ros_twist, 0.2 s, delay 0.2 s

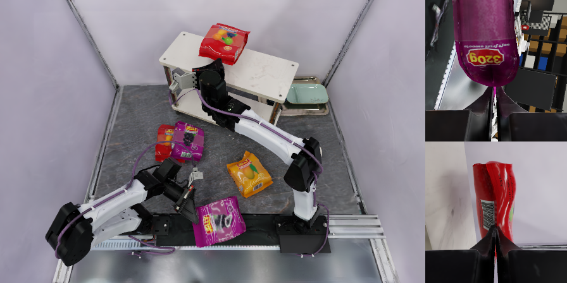R 453 12 426, 100 9 -2, 2 -6 100, 1. L 2 93 138, -46 -82 -36, -26 -26 93, 1. Camera -167 11 973, 50 2 -87, 0 -100 -3

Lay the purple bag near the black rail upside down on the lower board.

right_twist: {linear: {x: 0.002, y: 0.001, z: 0.003}, angular: {x: 0.00, y: 0.00, z: 0.01}}
right_gripper: {position: 0.000}
left_twist: {linear: {x: 0.000, y: 0.001, z: -0.002}, angular: {x: 0.00, y: 0.00, z: 0.00}}
left_gripper: {position: 0.000}
